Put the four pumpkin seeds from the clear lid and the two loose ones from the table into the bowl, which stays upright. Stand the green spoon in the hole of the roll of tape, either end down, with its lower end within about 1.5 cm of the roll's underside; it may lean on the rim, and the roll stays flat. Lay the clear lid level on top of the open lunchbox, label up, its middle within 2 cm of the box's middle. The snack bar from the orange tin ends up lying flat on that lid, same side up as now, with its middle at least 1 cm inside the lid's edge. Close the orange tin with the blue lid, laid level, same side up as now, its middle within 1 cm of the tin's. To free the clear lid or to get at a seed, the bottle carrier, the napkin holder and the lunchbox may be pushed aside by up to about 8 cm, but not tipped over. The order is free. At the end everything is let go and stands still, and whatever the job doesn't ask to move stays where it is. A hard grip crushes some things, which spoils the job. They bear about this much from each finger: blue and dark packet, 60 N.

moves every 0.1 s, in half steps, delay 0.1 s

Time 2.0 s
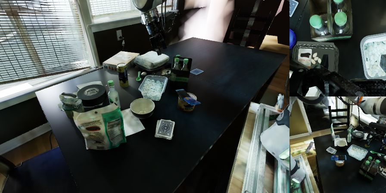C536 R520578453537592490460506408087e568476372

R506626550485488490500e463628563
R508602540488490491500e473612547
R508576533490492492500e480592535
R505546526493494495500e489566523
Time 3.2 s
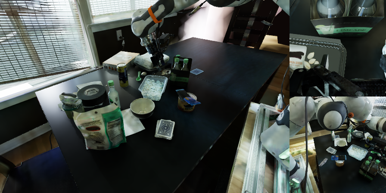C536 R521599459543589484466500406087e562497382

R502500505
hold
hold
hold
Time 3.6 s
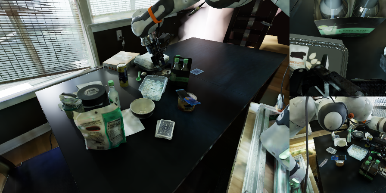C536 R522599460543589484466500406087e562498382

hold
hold
R509518495500500500460
R518538492500498500460
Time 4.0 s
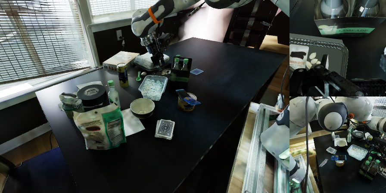C536 R522600460543589484466500406080e562498382

R528554489500498500460
R532566489502498501460
R535568488501498503468
R536568486501500503477
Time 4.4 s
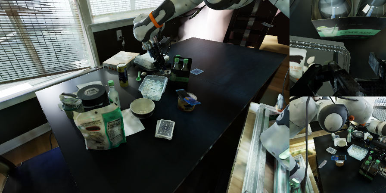C536 R525607459544588484467500406047e563499383

R534552483501500503487
R533538483
R530522484
R528508483
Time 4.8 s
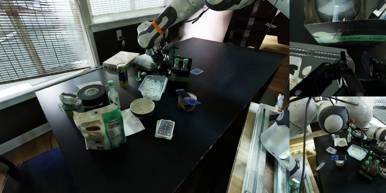C536 R530615458544588484467499406033e564499384

R533498481
R537490476
R543488472
R547486469
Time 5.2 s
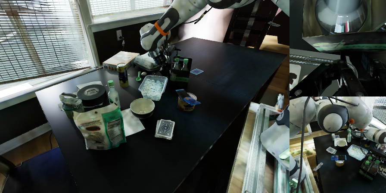C536 R533616458543589484467499406033e565497384

R556488466
R562488462
R565490461
R562492462
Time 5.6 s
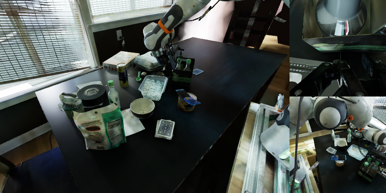C536 R538616456543589485467500406033e567492383

R554492465
R548492465
R543492467
R540492469
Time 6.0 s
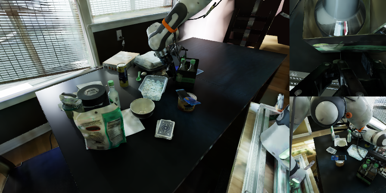C536 R543616454543589484467500406033e569489382

R537492472
R537494472
R539494472
R536494473
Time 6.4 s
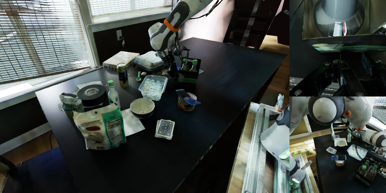C536 R545616453543589485467500406033e570487382

R531494476
R527494476
R523494479
R521494478
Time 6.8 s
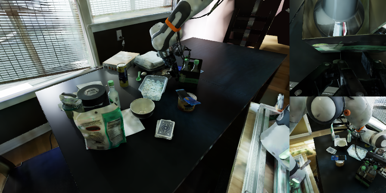C536 R546615453543589484467500406033e571485381

R521494478
R521494478
R519496479
R514502480
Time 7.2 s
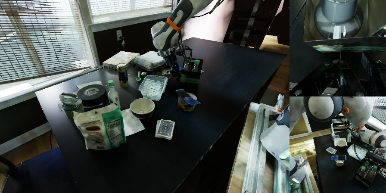C536 R548614452542589486467500406033e572483381

R508506484
R503508488
R500508496
R496508499
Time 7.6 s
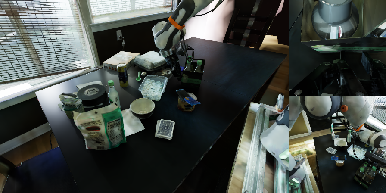C536 R549614450543589485467500406033e572482380

R496506500
R495506502
R495506502
R495504502
R495504502
R495504502
R495504502
R497504503
R496502505
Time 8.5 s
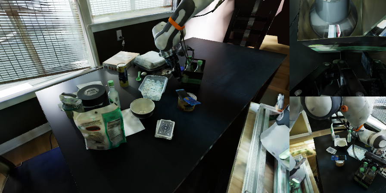C536 R549615450543589485467499406033e572482380

R496500505
R496500505
R496498505
R496498505
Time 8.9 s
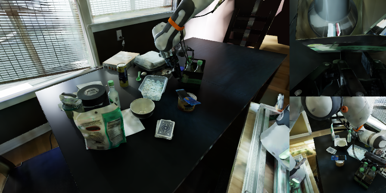C536 R549615450543589484467499406033e572482380

R496496505
R499498502
R500498500
hold
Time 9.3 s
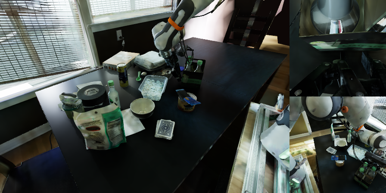C536 R549615451543589485467500406033e572482380

hold
R476486508502502505500
R448474518506504511500
R423464526509506516500
R435470517508506514500
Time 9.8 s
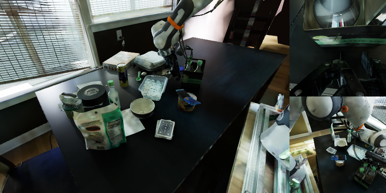C536 R544612453540591487466501406033e572482380

R432470520509508521500
R428472525511510528500
R432476525510510530500
R428472530513512533500
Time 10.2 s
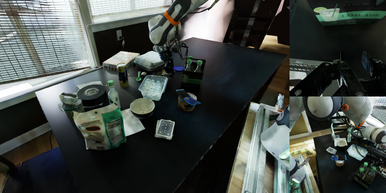C536 R534609457531595490462503407033e572482380

R431472529512512535500
R435472528513512533500
R454476518509508525500
R462478515508506523500
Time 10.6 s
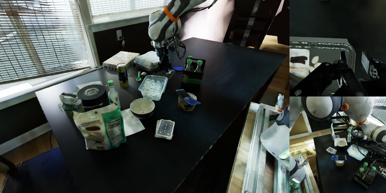C536 R524606462516599495457503410033e573482380

R463480511507506520500
R466482510505506519500
R469482507506506517500
R474482507504504517500
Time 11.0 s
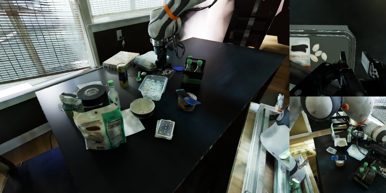C536 R520606464510599497455502411033e573481380

R476482506505504515500
R479482505505504515500
R481482505505504515500
R481482503503504514500
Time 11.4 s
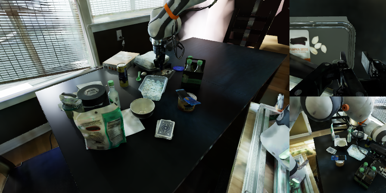C536 R517605466505600499453502412033e574481381

R487484501502502512500
R492486499503502508500
R494486498502500507500
R497488497502500507500
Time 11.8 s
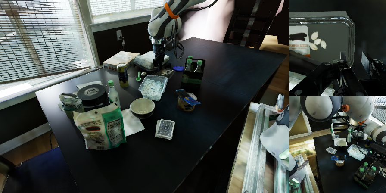C536 R515604466503600500452501412033e574481381

R497488497502500505500
R497488497502500505500
R500488494
R504492491
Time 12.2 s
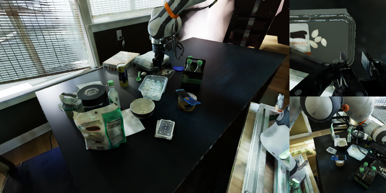C536 R514603467501600501452501412033e575481381

R506496491
R506498491
R502500494
hold
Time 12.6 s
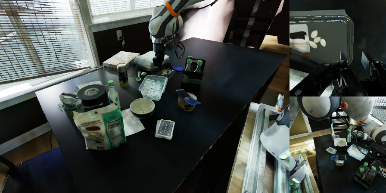C536 R515603466500600501451501413033e575480380

hold
hold
hold
hold
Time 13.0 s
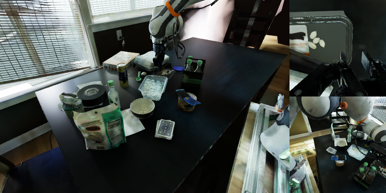C536 R515603465500600501452501412033e575479380

hold
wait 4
R498526506
R498546506
R497562507
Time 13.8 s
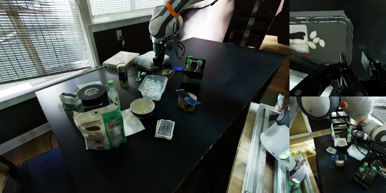C536 R515603465500600501452501412033e575480380

R499568508
R498558510
R497548514
R496538516
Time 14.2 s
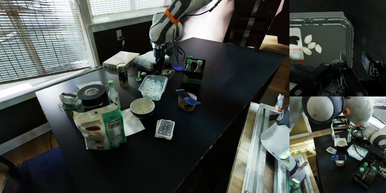C536 R515612464500600500452500412033e574483382

R495532517
R495528517
R496528516
R497526514
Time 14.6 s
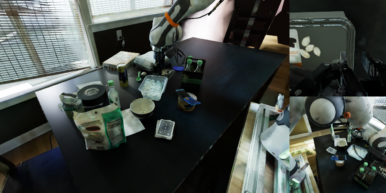C536 R515615465499600500452500412033e574485383

R499528513
R499528513
R499524513
R499518514
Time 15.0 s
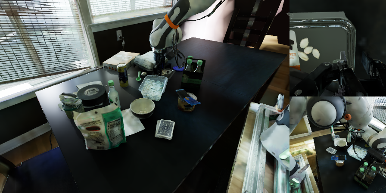C536 R515617464499600500452499412033e573486384

R497514514
R497510514
R497510514
R497512514
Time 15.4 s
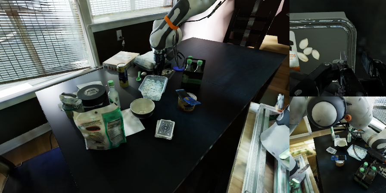C536 R515617465499600500452500412033e573487384

R497512512
R499510508
R500506504
hold
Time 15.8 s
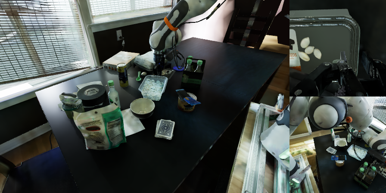C536 R515618466499600501452500412033e573488384

hold
hold
hold
hold
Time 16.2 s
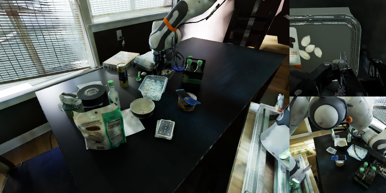C536 R515619466500600501452501412033e572489384

hold
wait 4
R503500499498502499467
R503500499498502499467
R501500496498502499469
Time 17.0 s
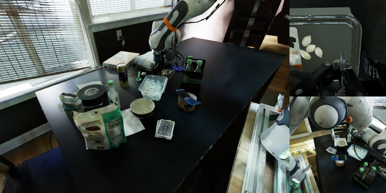C536 R515618467500600501452501412017e572489384

R500502496499502502479
R499502497499502502488
R499502497499502502488
R499502497499502502488
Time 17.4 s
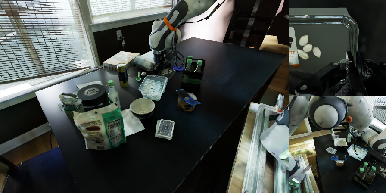C536 R515618467501600501452501412012e573489384

R499502497
R499502497
R499502497
R499502497
R499502497
R499502497
R499502497
R499502497
R499502497
R499502497
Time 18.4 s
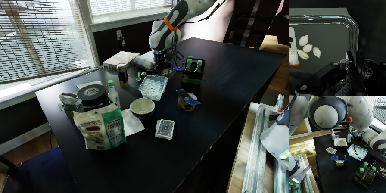C536 R515618467500600500451500413012e573489385

R499502497
hold
R499502497
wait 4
R498502493500506500490
R500502489500514500490
R500500485500520500490
R501500481500524500490
R502500479501526498490
R503500475501526498490
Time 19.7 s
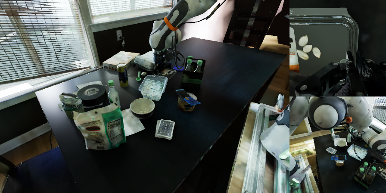C536 R514618466498600500442499419012e573488384

R506500474500526496490
R508500475500526496490
R508500473500526496490
R510498474500526496490
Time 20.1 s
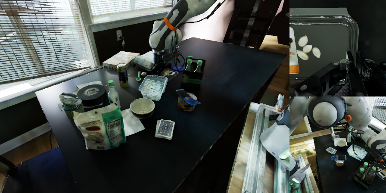C536 R514618464498600500432499427012e572487383

R511498472500526494490
R513498473500526494490
R511498477500518494490
R512498481500510496490
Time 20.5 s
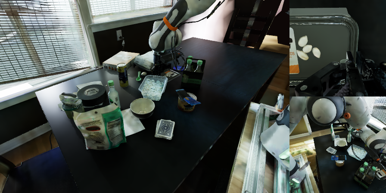C536 R514618462498600501423499436012e571486382

R512498485500504496490
R511498487
R511498487
R511498489
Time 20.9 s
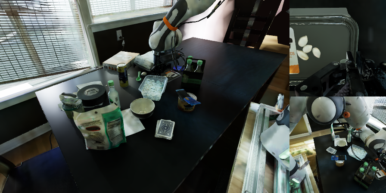C536 R514618462498600501422499438012e571485382

R511498489
R511498489
R511498489
R511498489
R511498489
R511498489
R511498489
R511498489
R511498489500500496515
R511498489500500496515
R511498489500500496515
R512498492500500494507
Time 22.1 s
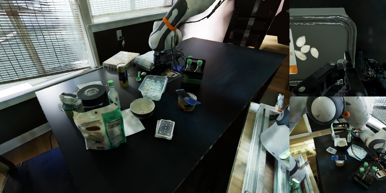C536 R514618461498600500422498438027e571485381

R513498494
R513498494
R513498494
R513498494
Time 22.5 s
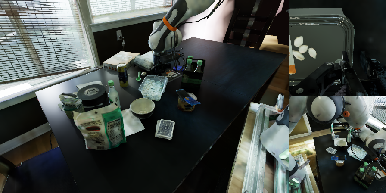C536 R514618461498600501422499438027e571485381

R513498494
R512498496
R510498495
R510452502
R509404510
R518396520500514496508
R524394527501528498508
R529414531501542498506
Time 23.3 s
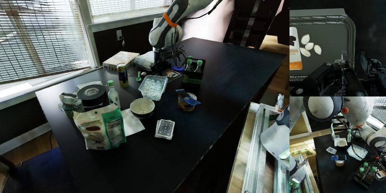C536 R516611463499600500418499442035e572482380

R534438528499548497500
R537456527499552497500
R534462528499552497500
R531462531499554497500
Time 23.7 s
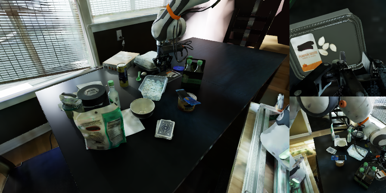C536 R523607468499600500405499469034e574479379

R528460533501554498500
R524456533501550498500
R516456530501544498500
R511458526500536500500
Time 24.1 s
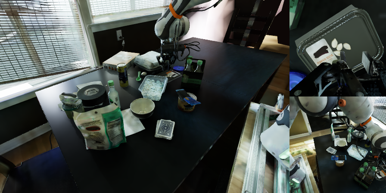C536 R529606471500600500400500492034e574479379

R501460520500524500500
R500462517499520497500
R498462516499518497500
R499462519499520497500
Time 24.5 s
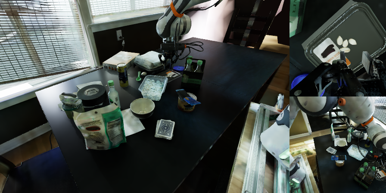C536 R531605473500600500400500504034e575479379

R501464520500520500500
R500464522500522500500
R497468518501514498500
R492468514501508498500
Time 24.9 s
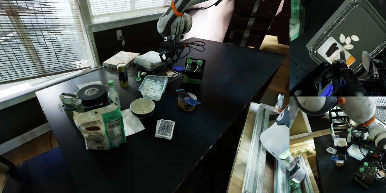C536 R533604475499600500401499515034e575479380

R487470510
R486470509
R486470509
R487470510
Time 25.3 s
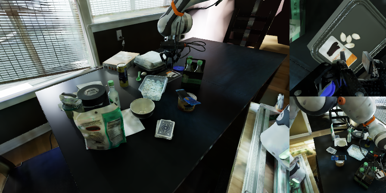C536 R533603475500600500401500517034e575479379

R488474508
R491482505
R497490501
hold
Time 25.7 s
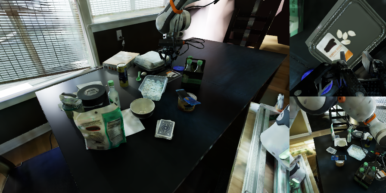C536 R531600476500600500401500516034e574479379

R503500497
R503502497
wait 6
R505530498499504502500
R507554498499508502500
R509570504500510500500
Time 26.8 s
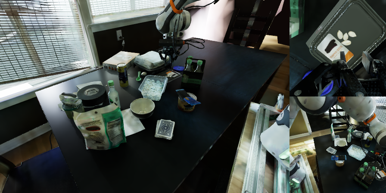C536 R532603475500600498402501518034e573480379

R506566511502508501500
R502562516504506501500
R497554518504504501500
R495546519
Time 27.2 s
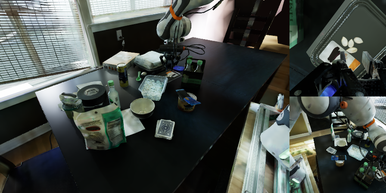C536 R534610474501600498402501521034e573483381

R492540520
R491532522
R489528523
R489526523
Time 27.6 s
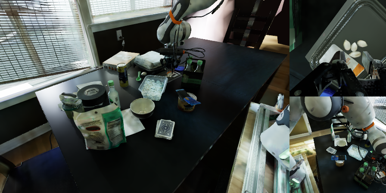C536 R534614473501600498402502521034e572485382

R489524523
R489524523
R489524523
R487522523
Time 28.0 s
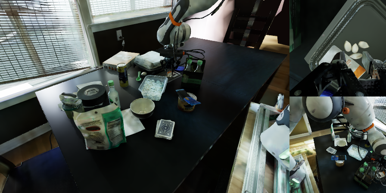C536 R535616473501600498402502521034e572486382

R488522521
R488522521
R488520521
R488518521
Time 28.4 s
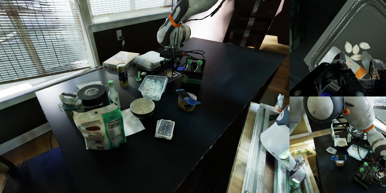C536 R535617473501600498402502522034e572487383

R487514523
R487512523
R488512519
R492510514
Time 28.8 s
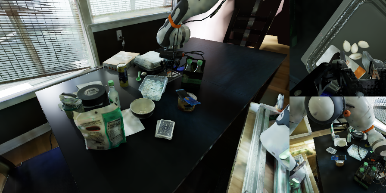C536 R534618475501600499402501521034e572488383

R497506507
R499502504
hold
R501502496
